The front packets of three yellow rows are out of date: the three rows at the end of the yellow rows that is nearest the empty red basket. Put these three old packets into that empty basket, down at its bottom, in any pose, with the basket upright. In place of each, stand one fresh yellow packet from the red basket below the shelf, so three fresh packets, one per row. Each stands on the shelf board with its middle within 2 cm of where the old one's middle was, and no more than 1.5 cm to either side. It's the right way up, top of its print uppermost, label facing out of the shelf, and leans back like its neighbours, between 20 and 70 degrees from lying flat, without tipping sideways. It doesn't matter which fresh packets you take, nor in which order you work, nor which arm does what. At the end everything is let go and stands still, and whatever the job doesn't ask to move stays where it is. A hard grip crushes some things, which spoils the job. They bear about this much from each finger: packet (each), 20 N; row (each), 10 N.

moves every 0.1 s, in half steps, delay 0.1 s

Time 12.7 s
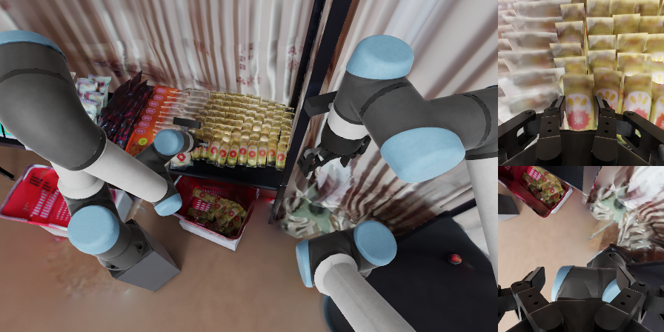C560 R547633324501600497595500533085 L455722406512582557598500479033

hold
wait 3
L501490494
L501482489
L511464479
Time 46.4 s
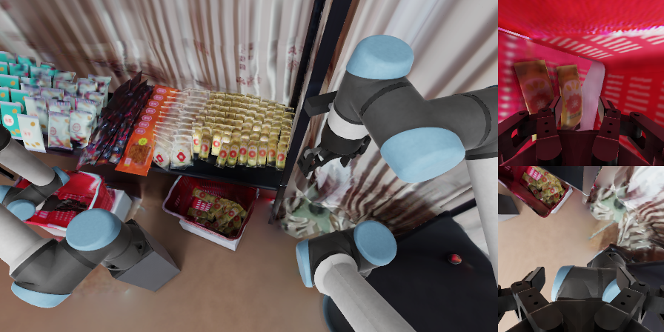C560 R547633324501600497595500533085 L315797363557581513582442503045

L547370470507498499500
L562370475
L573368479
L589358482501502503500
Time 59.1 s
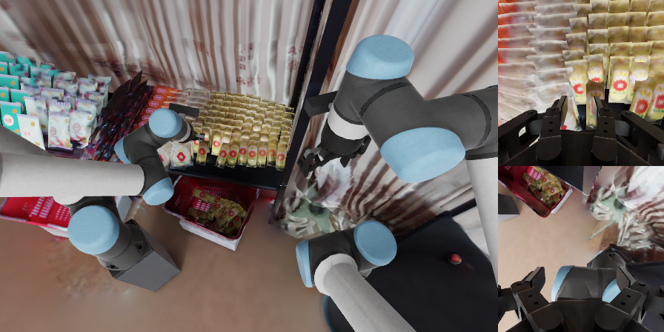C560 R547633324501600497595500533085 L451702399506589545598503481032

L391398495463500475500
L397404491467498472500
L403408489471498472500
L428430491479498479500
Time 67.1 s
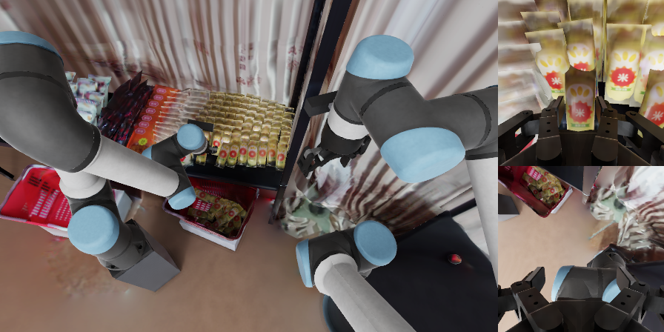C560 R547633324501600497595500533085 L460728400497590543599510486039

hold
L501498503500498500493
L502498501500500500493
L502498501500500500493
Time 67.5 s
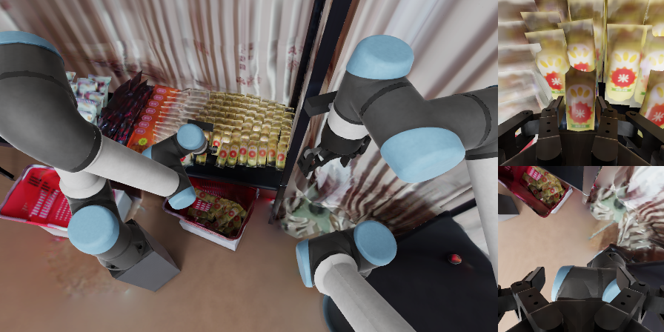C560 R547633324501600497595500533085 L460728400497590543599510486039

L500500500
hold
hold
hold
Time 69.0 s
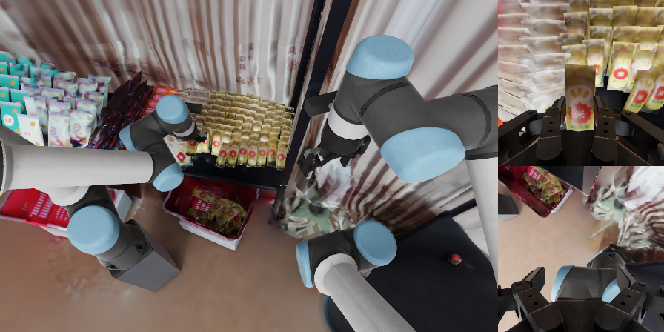C560 R547633324501600497595500533085 L454707396501595532599504486032

L397408500481504479500
L411420495487504480500
L423432493491504482500
L445450493493502487500
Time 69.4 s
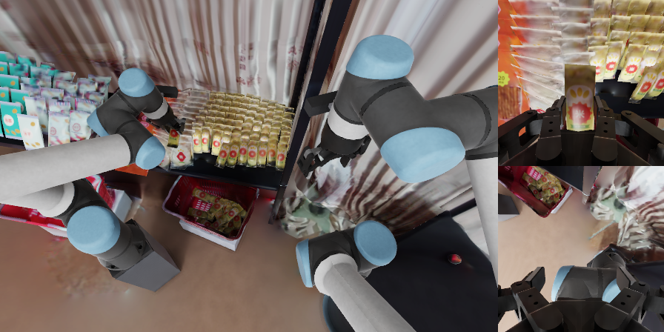C560 R547633324501600497595500533085 L438693397511597521598492484032

L462464495496502491500
L479478496
L490488497
L496492498
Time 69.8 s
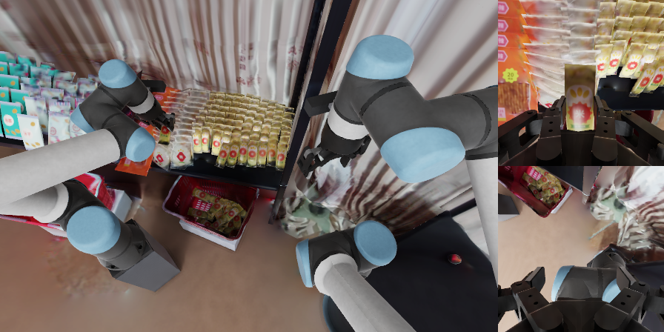C560 R547633324501600497595500533085 L433688396516597518598487484032

L498496499
hold
hold
hold
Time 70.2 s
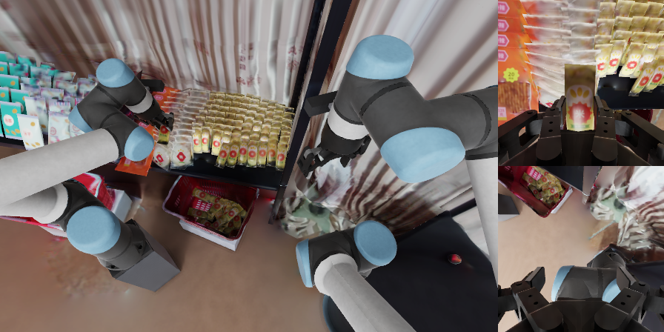C560 R547633324501600497595500533085 L433688396516597518598487483032

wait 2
L495498502
L476496504
L445492506501498503500
L410486506
L373480503
L339474495
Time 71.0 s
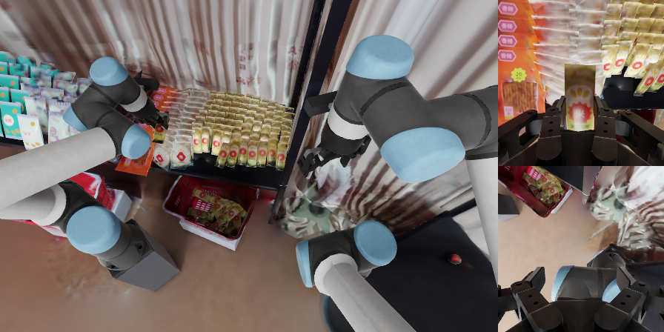C560 R547633324501600497595500533085 L429687397516597519598487484032

L310468481501498503500
L288464463
L274462443503498504500
L268460419
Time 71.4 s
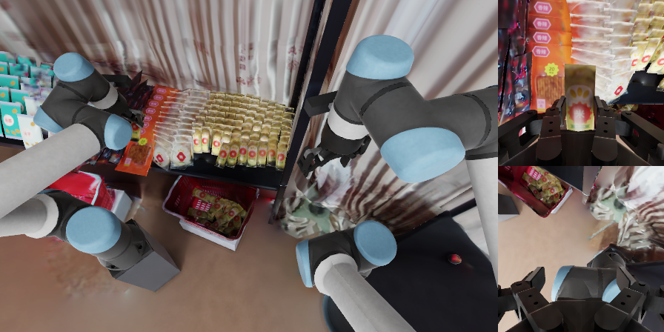C560 R547633324501600497595500533085 L409684396515597519598488484032

L270458396504498504500
L281456375504498504500
L297456356506496505500
L319458342507496504500
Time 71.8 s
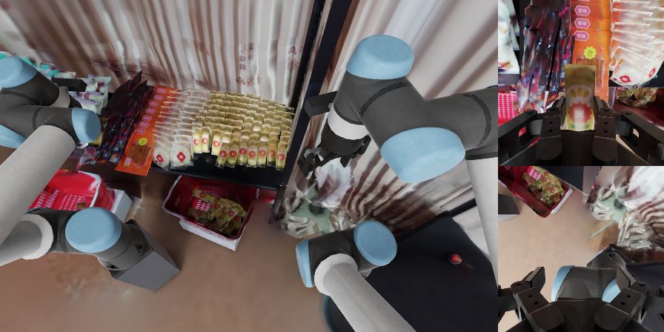C560 R547633324501600497595500533085 L377678384513597521598490485032

L343460336507496504500
L368464335507496504500
L394466342507498504500
L417470353507498504500
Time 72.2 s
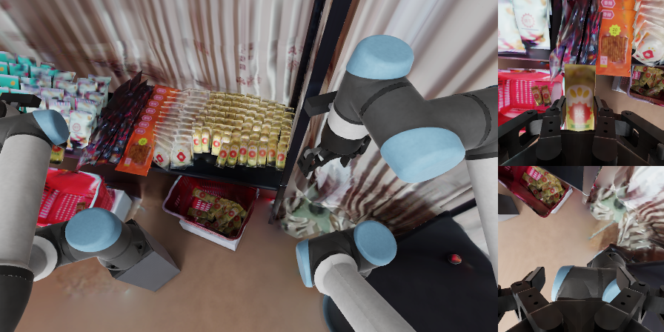C560 R547633324501600497595500533085 L357673365511597524599492486032

L439474371507498504500
L456480395507498504500
L473486424
L484492452
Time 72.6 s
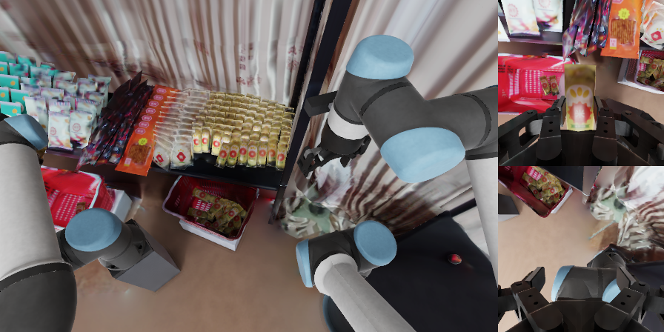C560 R547633324501600497595500533085 L349670351509596526599494487032

L492496471
L496498485
L499498493
hold
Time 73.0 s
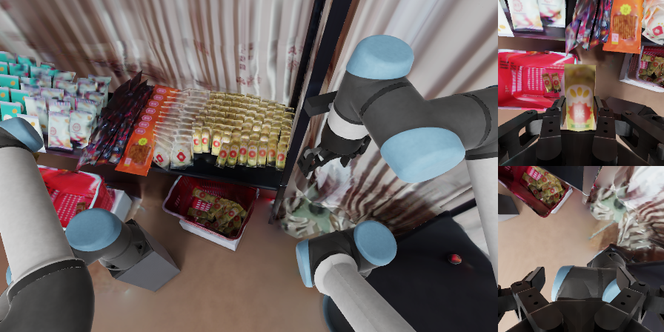C560 R547633324501600497595500533085 L347669345508596528599495487032

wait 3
L498502504
L490504511
L478508522498498499500
L463516538496498498500
L446526554496498496500
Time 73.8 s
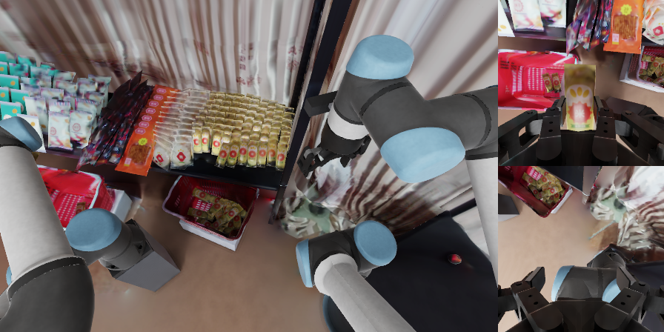C560 R547633324501600497595500533085 L346669346508596528599495488032

L430538568494496495500
L415552580494496495500
L401570591493494492500
L388590598493494492500
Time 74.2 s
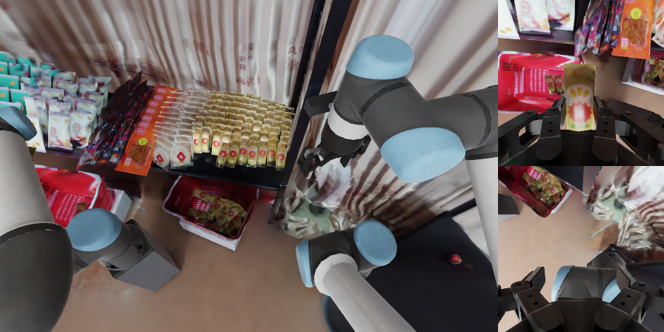C560 R547633324501600497595500533085 L339673353510596526599493489032

L377612602494494490500
L369638600492494489500
L364664597492494489500
L363690590492492489500
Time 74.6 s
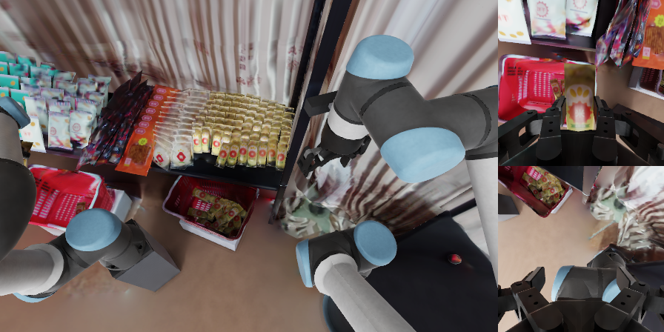C560 R547633324501600497595500533085 L324685365513596523599489492032

L364716579492492489500
L398674556493494492500
L404692544494494490500
L412712532494494490500
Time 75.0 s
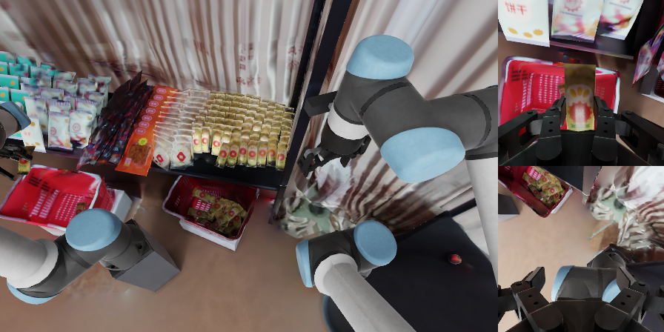C560 R547633324501600497595500533085 L309707375516596521599484495032

L415742522493492487500
L436698512496494491500
L443716503494494490500
L454728490494494490500
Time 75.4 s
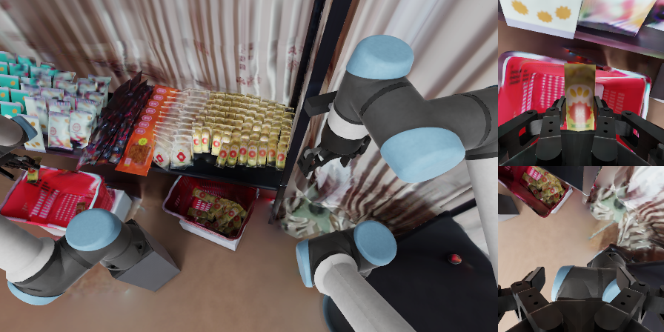C560 R547633324501600497595500533085 L299732378520596519598480498032

L462752478494494490500
L475702479496496491500
L485708468496494491500
L496708460496494491500
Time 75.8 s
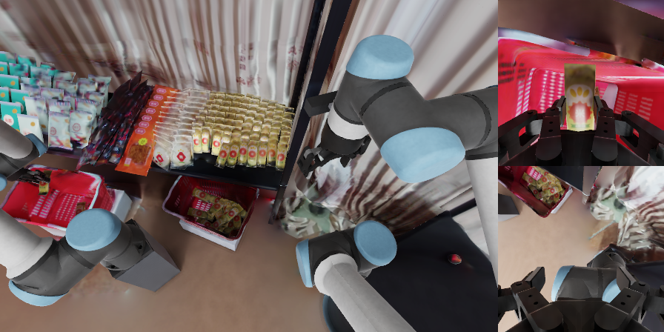C560 R547633324501600497595500533085 L294755377523596517597477501032

L506714452496494491500
L513714446496494491500
L521698445497496492500
L524674447496496494500
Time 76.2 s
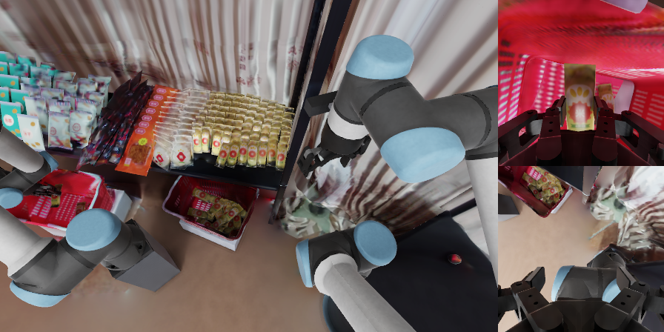C560 R547633324501600497595500533085 L293783372526595516596473504032

L525642454498498495500
L522604464
L517568475
L513540484
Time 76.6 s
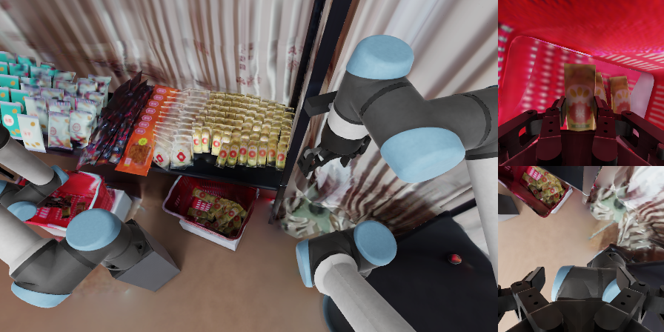C560 R547633324501600497595500533085 L295800367528595516596471505032

L509522491
L507512495
L504508497
L503504499
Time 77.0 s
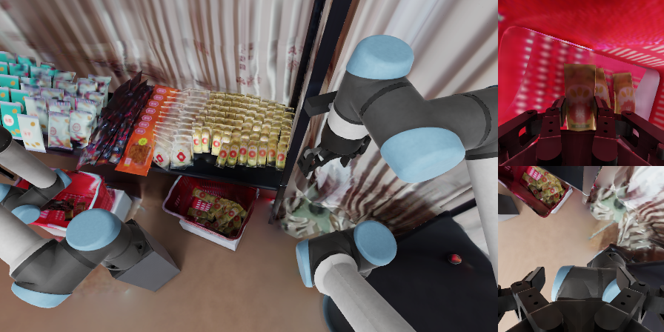C560 R547633324501600497595500533085 L296804365528595516595470505032

hold
hold
hold
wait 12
L500500500500500500516
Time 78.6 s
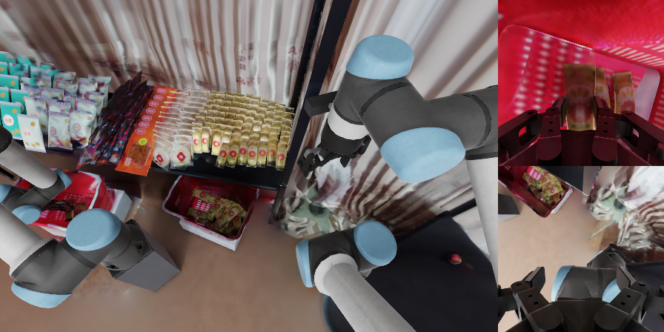C560 R547633324501600497595500533085 L297804365529595516595470505032

L500498500500500500516
L495476502500500500516
L489454504500500500516
L505412498496498496508
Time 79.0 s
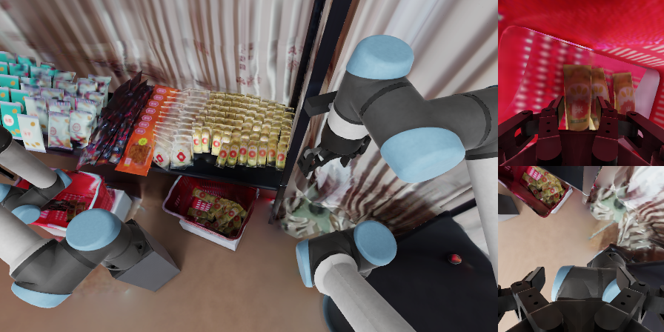C560 R547633324501600497595500533085 L296803365529595516595470505044

L521376493491498491500
L549354487487496487500
L573340483483496485500
L592338481479498485500
